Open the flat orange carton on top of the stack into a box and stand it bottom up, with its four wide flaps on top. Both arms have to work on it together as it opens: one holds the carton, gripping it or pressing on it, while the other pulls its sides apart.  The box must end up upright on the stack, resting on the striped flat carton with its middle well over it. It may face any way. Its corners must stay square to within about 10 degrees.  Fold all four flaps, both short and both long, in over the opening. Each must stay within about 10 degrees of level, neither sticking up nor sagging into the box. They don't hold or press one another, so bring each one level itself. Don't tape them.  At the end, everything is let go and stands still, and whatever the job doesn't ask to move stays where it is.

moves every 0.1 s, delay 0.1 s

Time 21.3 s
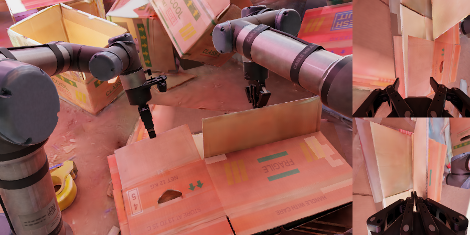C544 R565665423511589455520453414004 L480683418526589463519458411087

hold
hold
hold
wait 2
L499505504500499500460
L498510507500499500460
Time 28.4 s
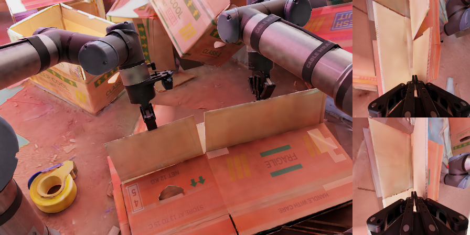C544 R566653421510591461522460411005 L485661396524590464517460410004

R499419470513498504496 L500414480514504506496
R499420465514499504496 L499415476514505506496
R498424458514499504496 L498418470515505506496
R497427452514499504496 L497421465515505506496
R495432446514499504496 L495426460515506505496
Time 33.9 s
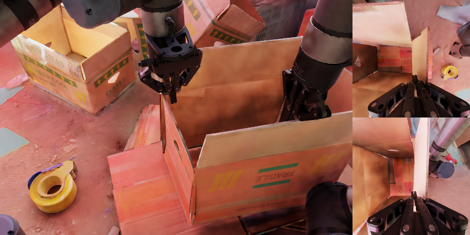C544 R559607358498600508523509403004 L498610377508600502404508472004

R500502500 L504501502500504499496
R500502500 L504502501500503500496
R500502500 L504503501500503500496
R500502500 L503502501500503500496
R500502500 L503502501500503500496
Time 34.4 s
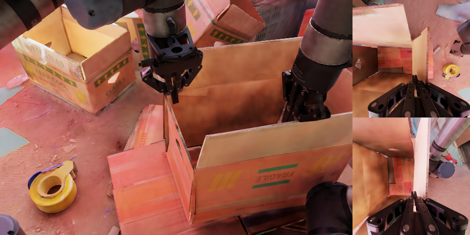C544 R559608358498600508523509403004 L500610377508600502403508476004

R500502500 L503502501500504500496
R500502500 L503502501500503500496
L503501501
L502501501
hold
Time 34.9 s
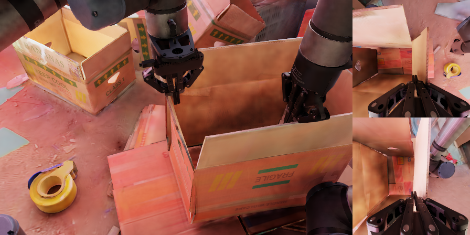C544 R558609358498600508523509403004 L500611378508600502403508479004

hold
hold
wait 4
R500500500500500500529 L500499499500500500538
R500500500500500500529 L500499499500500500538
R500500500500500500529 L500499499500500500538
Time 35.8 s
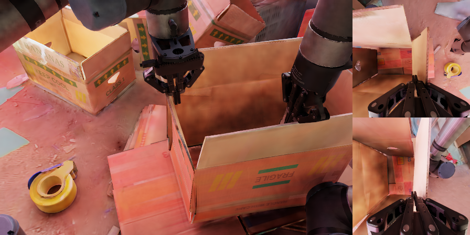C544 R558609358498600508523509403004 L501611378508600502403508479004

R500500500500500500529 L500499500500500500538
R500500500500500500522 L499500500500500500529
R500500500500500500506 L499500500500500500515
hold
hold
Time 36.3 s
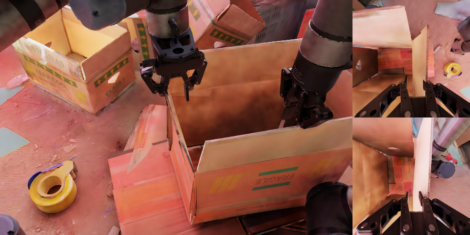C544 R558609358498600508523509403033 L501611378508600502403509479042

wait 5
R505497501
R510493503
R515490504
R518488504
R519488504
R520487504
R520487504
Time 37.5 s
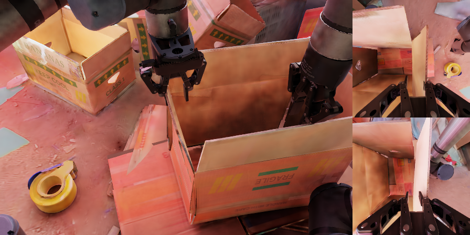C544 R563606359498600509523509403033 L500611378508600502403508479042

R517489503
R518490504
R518491505
R519491507
R520491507
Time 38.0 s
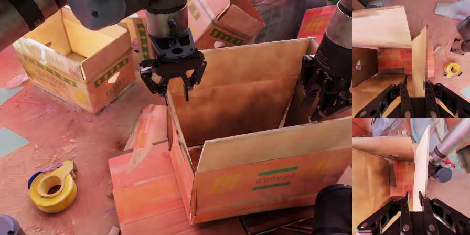C544 R568603360498600509523509403033 L500611378508600502403508479042

R521491508499500500500
R522491508
R522491508498500499500
R522491508
R517493506
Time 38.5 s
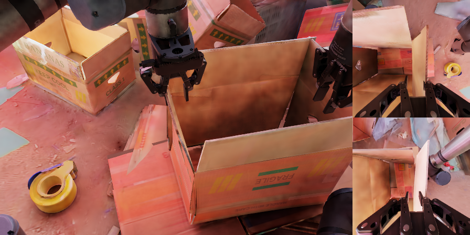C544 R574600362498600508523508403033 L501611378508600502403509479042

R516495508498500500492
R515497511498500500492
R516499514498500500492
R516499517
R516500518
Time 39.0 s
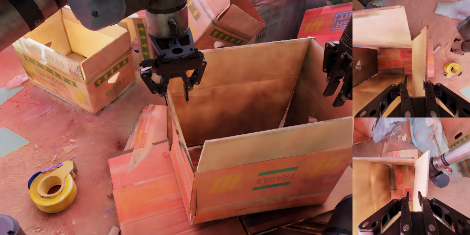C544 R580598365498600506523506403027 L501611378508600502403509479042

R516500518
R517501518
R517501519
R514501515
R513500515499500499492
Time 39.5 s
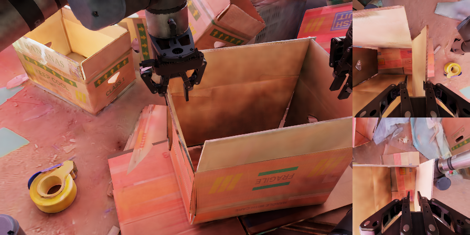C544 R585598370498600505523506403025 L501611378508600502403509479042

R513500515499500499492
R514500516499500499492
R515500518
R516501518
R517501519
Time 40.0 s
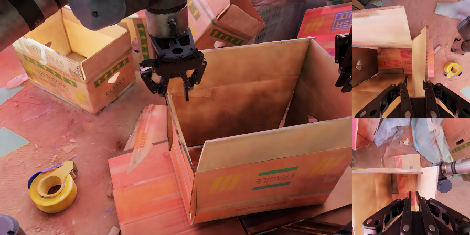C544 R589598375499600505523505403017 L501611378508600502403509479042

R517501519499500500500
R517501519
R513500515
R513500515499500500492 L501500500
R513500515499500500492 L503500501
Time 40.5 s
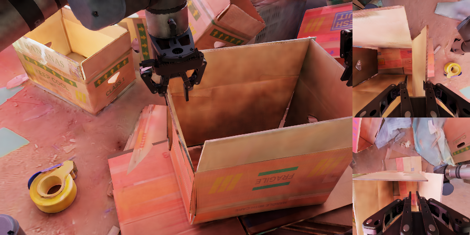C544 R594598381499600504523504403017 L501611378508600502403509479042

R515500516499500500492 L504499502500500499500
R516501517 L505498502500500498500
R516501518 L505498502
R516501519499500500500 L505498502501500497500
R516501519 L505498503
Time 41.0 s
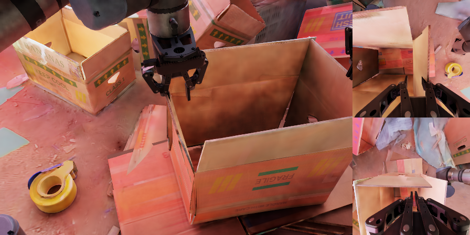C544 R599598386499600503523503403009 L502611378510600502403510480042

R517501519 L505498503
R514500515 L503499502501500498500
R514500515499500500492 L503499502
R514500515499500500492 L503499502500499498500
R515500516499500500492 L504499502
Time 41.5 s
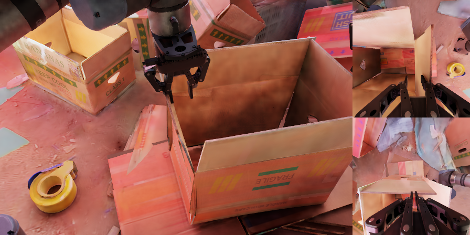C544 R603599391499600502523502403009 L503610379512599503403512480042

R515501518 L504498502500499498500
R516501518499500499495 L504498503501499497500
R516501519 L505498503
R517501519 L505498503
R517500519499500500500 L504498502501500498500
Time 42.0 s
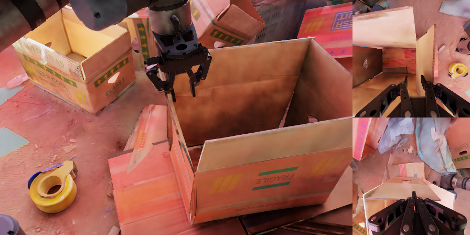C544 R608599395500600501523501403001 L505609379514599503403514479042

R514500515 L503499502
R511506511 L504499502500500498500
R508512507 L505498502500500497500
R506518504 L506498503500499497500
R505522502 L506498504501499497500
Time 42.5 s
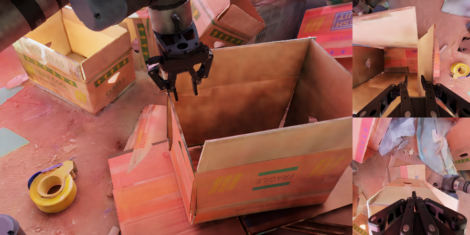C544 R612600399500600501523501403001 L506609380516599504404517479042

R504524502 L507498504501499497500
R504522501 L506498503501499497500
R497519499 L508500504501499496500
R491515497 L511501505501499496500
R485512496 L513502507501499495500
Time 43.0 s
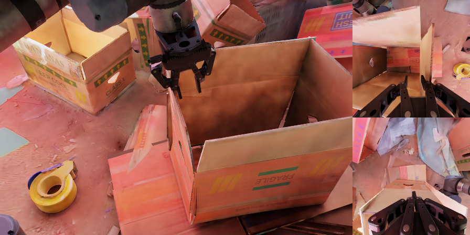C544 R613606400500600501523501403001 L508608381519598505404520478042

R481511495 L514503508501499495500
R479510494 L516504508501499494500
R478510494 L516505509501499494500
R477509494 L516505509501499494500
R481508495 L513504507501500495500
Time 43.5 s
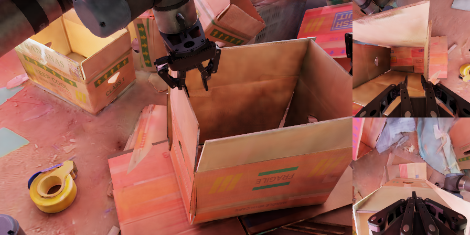C544 R607609398499600501523501403001 L513608383525597507406526478042

R481509495 L514506508501500496500
R481510495 L515508508501500496500
R480511495 L517510509501499497500
R480512494 L518512509501499496500
R479513494 L519513509500499496500
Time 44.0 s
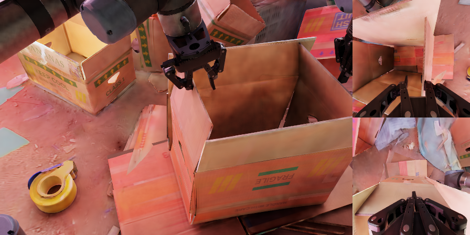C544 R601612397499600501523501403001 L517610385529595508407530478042

R479513494 L519514509500499496500
R482511495 L517512508500500497500
R483513496 L515514508
R485514496 L514516508
R486516496 L514518508
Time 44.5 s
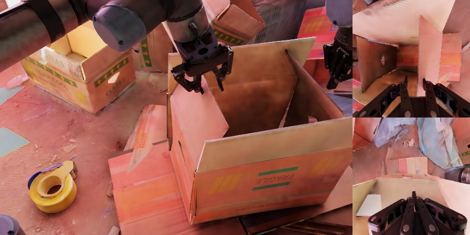C544 R595616396499600501523501403001 L523614388533594508409534478042

R486517496 L514519508
R486518496 L514520508
R486518496 L514520508
R487517497 L512518507
R489518497 L510520506
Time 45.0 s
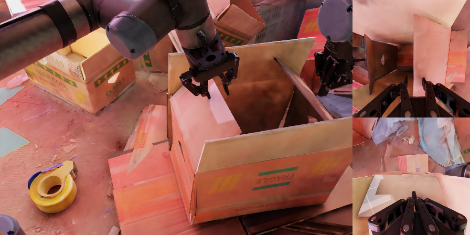C544 R591621395499600501523501403001 L527619390533594508409534478042

R490519497 L509521506
R491521497 L508523505
R491522497 L508524505
R491523497 L507524505
R492521498 L506522504
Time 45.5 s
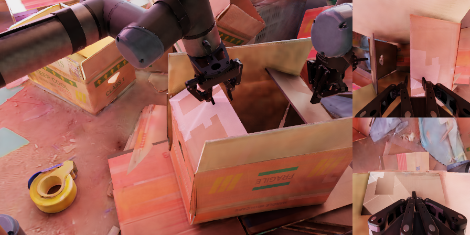C544 R588626394499600501523501403001 L530625392533594508409534478042

R493521498 L505522504
R494522499 L504523503
R495523499 L503524503
R496523499 L502523503
R497521499 L501519502
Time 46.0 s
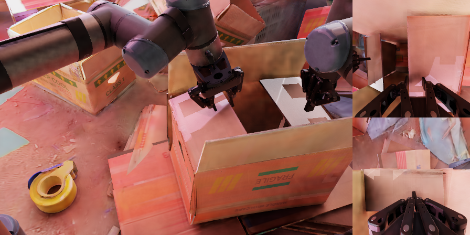C544 R586632393499600501523501403001 L531631393533594508409534478042

R498519499 L500514501
R497489503 L495487498
R495460507 L491462495
R492436514 L487440485500500500484
R489421520 L484423476501500500484
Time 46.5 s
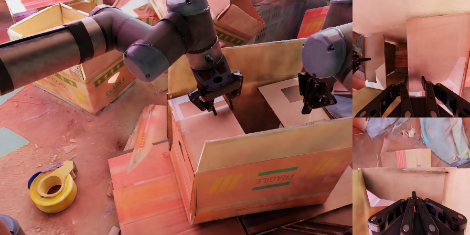C544 R585632394499600501523501403001 L531631393533594508408534478042

R485419534 L485422460500500500467
R487439529 L488440464500500500467
R485443539 L490443454500500500476
R483447549 L494446445500500500474
R481445559 L497444435500500500483
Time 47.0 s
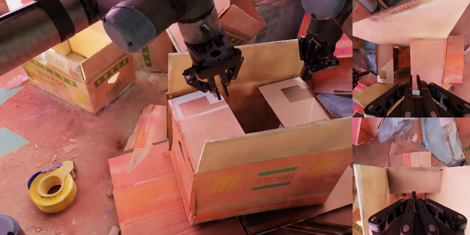C544 R581609404499600501523501403001 L527609382533594508408534478009

R484457549 L499456447500500500491
R489471535 L499469462500499500491
R494484521 L499482478
R497493510 L499491489
R499497505 L499495494
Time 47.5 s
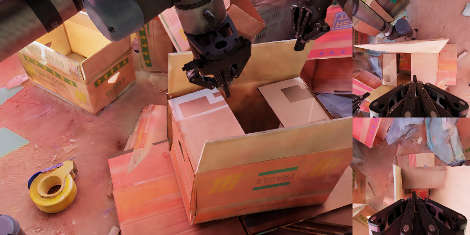C544 R577599416499600501523501403001 L527599369533594508409534477000

R500499502 L499497497
L499498499
hold
hold
hold
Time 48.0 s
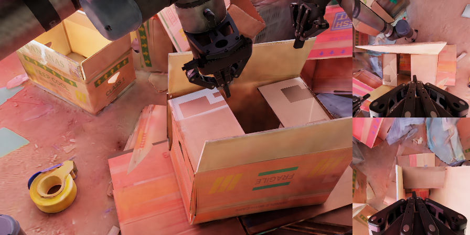C544 R577599417500600501523501403001 L527598368533594508409534477000

hold
R498499505 L501500495
R497498511 L503499490
R495496516 L504497484
R494495520 L505496480
R494494522 L506495478
R494494523 L506495476
R494494524 L506495476
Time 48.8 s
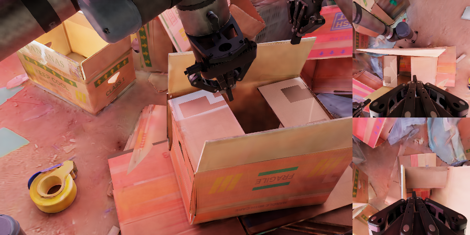C544 R576598421500600501523501403001 L528597364533594508409534477000

R494494524 L506495476
R495495519 L505496481
R495497519 L505497481
R495499519 L505499480
R494501521 L506501478
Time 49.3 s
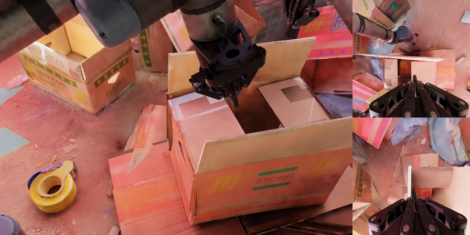C544 R574596428500600501523501403001 L529596357533594508409534477000

R494502522 L506502477
R494502523 L507502476
R494502524 L507503476
R493502524 L507503476
R493502524 L507504476
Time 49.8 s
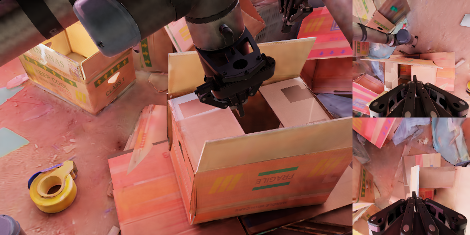C544 R573597434500600500523500403001 L531596351533594508409534477000

R495501519 L505504481
R496506514 L504509484
R497511510 L504514487
R498515507 L503518488
R498519506 L503520488
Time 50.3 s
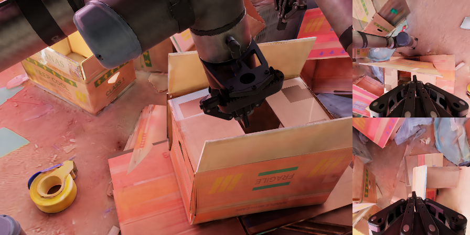C544 R572598439500600501523501403001 L532597345533594508409534477000

R498520506 L503522488
R498520505 L503523488
R499518504 L503521489
R501515497 L501517497
R502512491 L499513504
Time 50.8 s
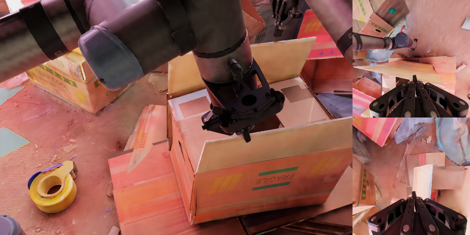C544 R571605441500600500523500403001 L533604342533594508409534477000

R504509485 L497510510
R505508481 L496509515
R505507479 L496508517
R505507478 L496507518
R505507477 L495507518
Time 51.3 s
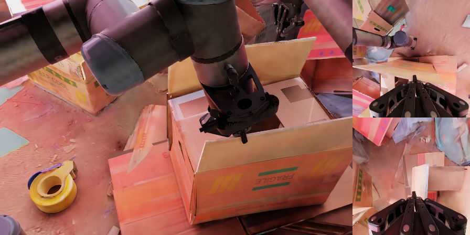C544 R573607436500600500523500403001 L532606345533594508409534477000

R504506480 L496506516
R504507481 L495507517
R504508482 L495507518
R504509481 L495508520
R504509481 L495508522
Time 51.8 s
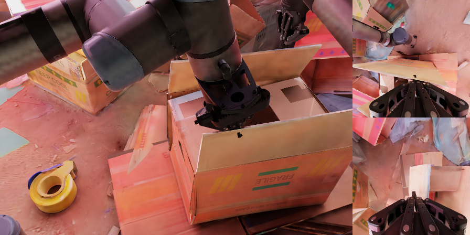C544 R574610430500600500523500403001 L531608350533594508409534477000

R504509480 L494509522
R504510480 L494509523
R504510480 L494509523
R503508483 L495508519
R503510485 L495510518
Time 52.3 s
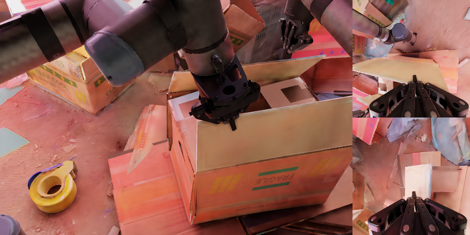C544 R575613424500600500523500403001 L529610357533594508409534477000

R503512486 L496512517
R503514486 L496514517
R503515486 L496516518
R503516486 L495516518
R503516486 L495517518
